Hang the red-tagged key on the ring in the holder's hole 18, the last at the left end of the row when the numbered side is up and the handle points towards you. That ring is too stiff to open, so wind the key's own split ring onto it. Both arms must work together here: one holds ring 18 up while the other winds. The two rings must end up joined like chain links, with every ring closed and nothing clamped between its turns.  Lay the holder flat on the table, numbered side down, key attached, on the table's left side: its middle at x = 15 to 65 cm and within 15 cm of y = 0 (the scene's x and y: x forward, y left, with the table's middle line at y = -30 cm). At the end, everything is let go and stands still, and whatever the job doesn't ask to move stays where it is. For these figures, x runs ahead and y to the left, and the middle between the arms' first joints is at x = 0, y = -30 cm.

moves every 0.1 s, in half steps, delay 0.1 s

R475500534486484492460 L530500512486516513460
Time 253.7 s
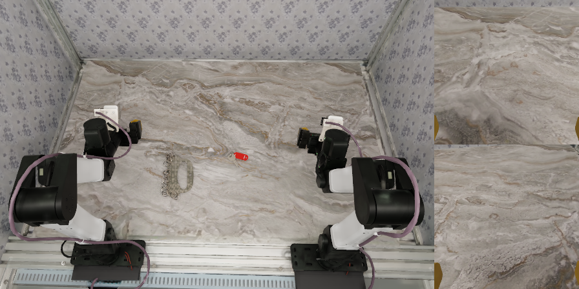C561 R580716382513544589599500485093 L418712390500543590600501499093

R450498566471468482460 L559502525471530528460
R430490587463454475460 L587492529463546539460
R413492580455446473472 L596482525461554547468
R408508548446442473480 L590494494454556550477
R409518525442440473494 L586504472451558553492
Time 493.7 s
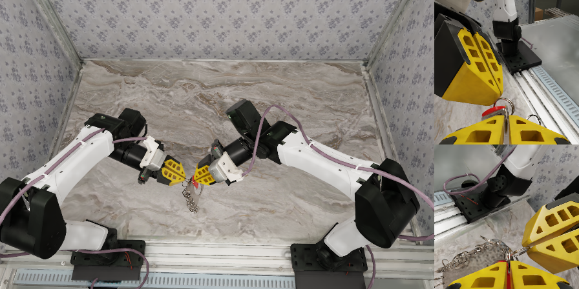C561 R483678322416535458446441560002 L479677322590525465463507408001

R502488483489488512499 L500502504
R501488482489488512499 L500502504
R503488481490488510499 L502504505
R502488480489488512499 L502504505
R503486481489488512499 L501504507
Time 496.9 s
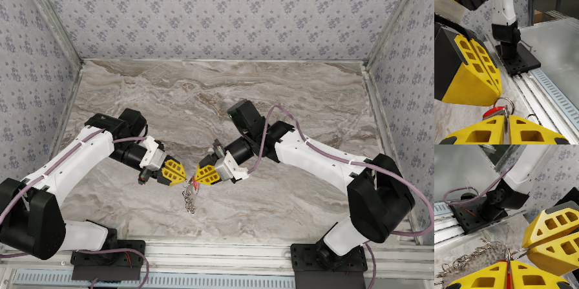C561 R483677321416526452447438558002 L479676322591524465462507408001

R509490480487494500499 L497508505
R508490481488494500499 L497506505
R507490483490494501499 L498506504
R506490485492496502499 L498506504
R505490487493496501499 L496506503
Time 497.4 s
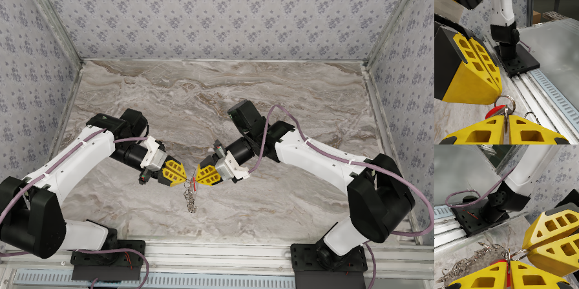C561 R484677321417525451447439559002 L479676321590523464462507408001

R504492489495496502499 L495506504
R502492488 L495506504
R501492489 L495506504
R501492489 L495506504
R501494489 L497506505
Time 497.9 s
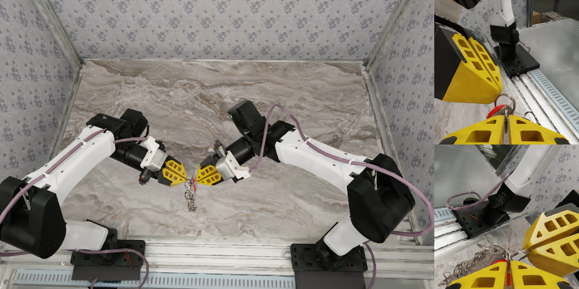C561 R484677321417525450447440559002 L479676321590523464461507408001

R501494489 L497506505
R501494489 L495506504
R501494489 L495506504
R501494489 L495506504
R501494489 L495506504
R501494489 L495506504
R501494489 L495506504
R501494489 L495506504
R501494489 L497506505
R501494489 L497506505
R501494489 L495506504
R501494489 L495506504
R501494489 L495506504505500503500
R501494489 L495506504511500501499
R499494490496496503499 L495506504513502500499
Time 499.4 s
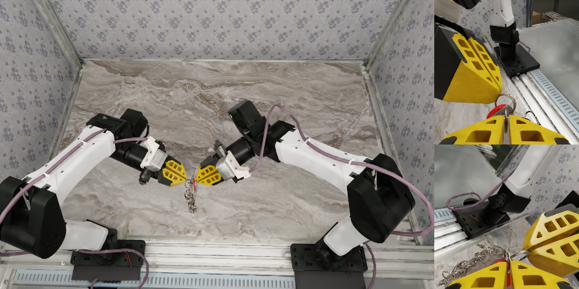C561 R484677320417524450447440560002 L479676321590523464461508408001

R499494490495496504499 L496506507516502500500
R497494489495494504499 L497506505519502499499
R497494489495494504499 L496506507519502499499
R497496489495494504499 L495506504519504499499
R495494488496492507499 L495506504522504498499
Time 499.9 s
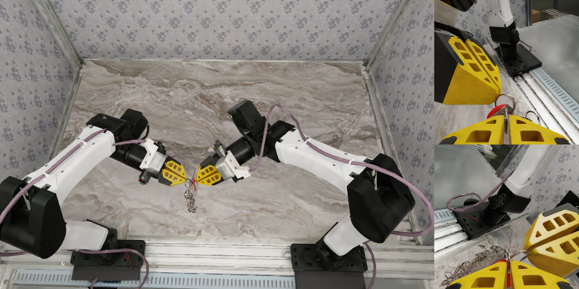C561 R484677320417524450446441560002 L479676321590523464460514409001

R495496488496492507499 L496506507522504498499
R493496487494492506499 L496506507522504498499
R493498487494492506499 L496508507522502498500
R493504492495494504499 L496506507519502499499
R493506492496494503499 L494504506519502499499
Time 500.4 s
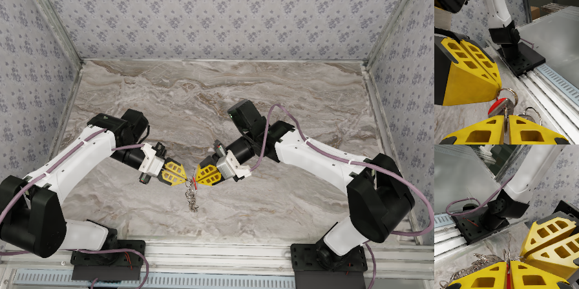C561 R484675320417521448447440560002 L479676321590523463458525413001

R491508491496494503499 L494504506519502499499
R492512493 L494506506513500500499
R492512493 L494504506511500501499
R492512493 L494506506507498504499
R492512493 L494506506504498505499
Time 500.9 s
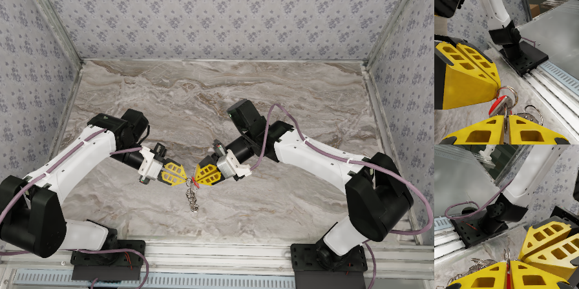C561 R484675320418519447447440560002 L480676321590523463457533416001

R494512494 L494504506504498505499
R494512494 L494504506503498504499
R494512494 L494504506503498504499
R494512494 L494504506502498505499
R492512493 L494504506502498505499
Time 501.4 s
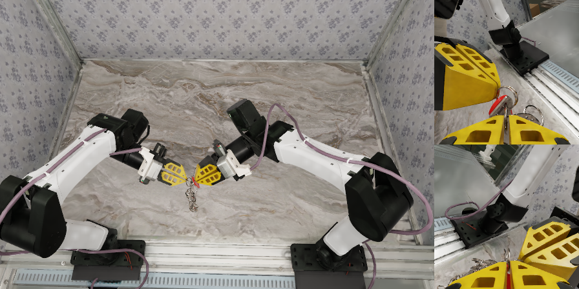C561 R484674320418519447447440560002 L480676321590523463457534416001

R494512494 L494504506502496505499
R494512494 L494504506502496505499
R494510494 L494504506499496506499
R494510494 L494504506499496506500
R494510494 L495504504499496506499
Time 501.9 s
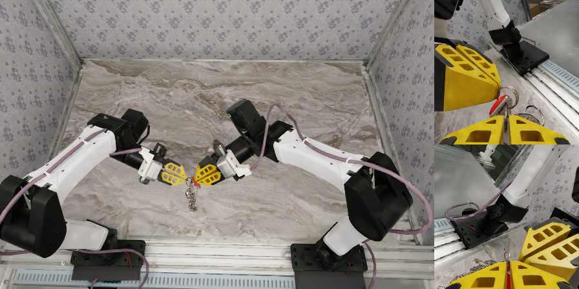C561 R484675320418519446447440560002 L480676321590523463457534417001

R494512494 L494504506499496506499
R494512494 L495504504499496506499
R494512494 L495504504499496506500
R494512494 L495504504499496506499
R491514495498498499499 L495504504499498506499
R491514495497498501499 L495504504499498506499
R489516494 L494504506502498505499
R489518494496496500499 L494504506502496505499
R489518494 L494504506
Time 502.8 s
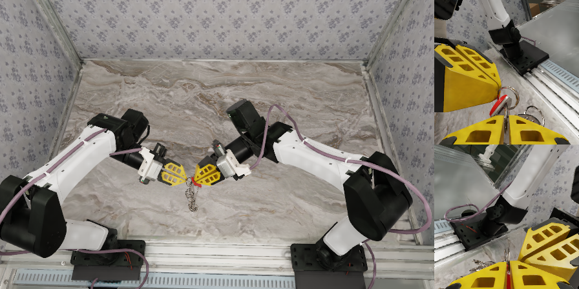C561 R483674320418517446447440561002 L479676321590523463457534417001

R489520496497496501499 L494504506
R489518496 L495502504
R487520495497496501499 L495500504
R487522495 L495500504
R489522496 L495500504
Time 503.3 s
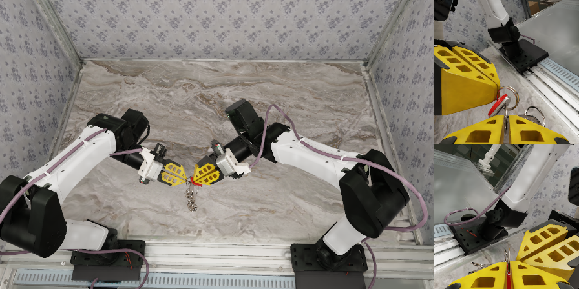C561 R483675320419514444447441561002 L479677321590524463456534417001

R489520494 L495498504
R489520494 L495498504
R489520494 L495498504
R489518494 L495498504
R489518494 L495498504
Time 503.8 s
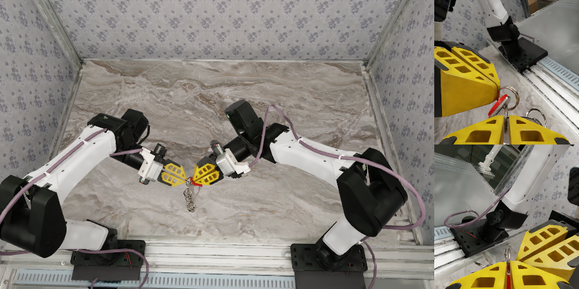C561 R483675320419513443447442562002 L479677321589525463456534417001

R489518494 L495498504
R489520494 L495498504
R489520494 L495498504
R489520494 L495498504
R489518494 L495498504
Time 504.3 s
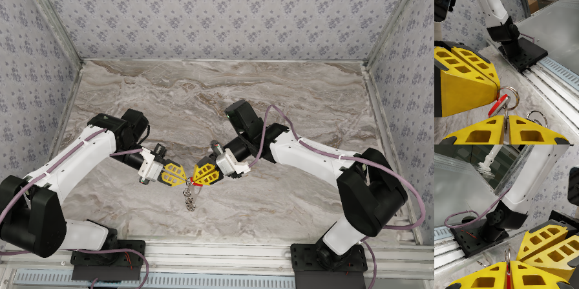C561 R483675320419513443447442562002 L479677321589525463456534417001

R489518494 L495498504
R489518494 L495498504
R489518494 L495498504
R489518494 L495498504
R489520496 L495498504
R487522495 L495498504
R487522495 L495498504
R484524496 L495496504
R484524496 L495496504
R484524496505500498499 L495496504
R481524497505500498499 L497496505
R481526497508500498499 L497496505
